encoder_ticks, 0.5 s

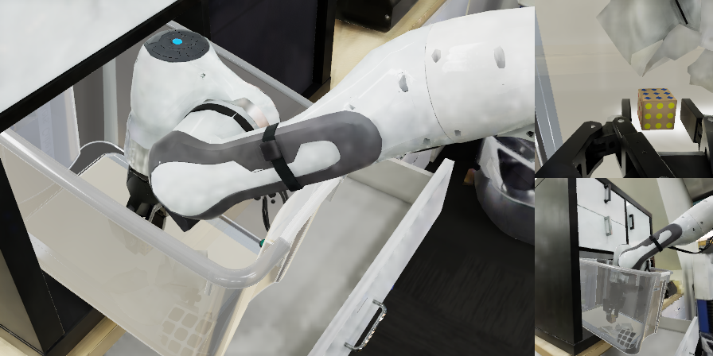R joints -13 44 18 -77 -12 134 8, 796 22 81, 23 7 -97, 3 100 8, 49. Camera 306 468 784, 39 -62 -68, -85 -53 0
1905,2547,2253,1166,1916,3569,2134,49

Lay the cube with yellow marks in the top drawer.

1905,2548,2252,1166,1916,3569,2134,5
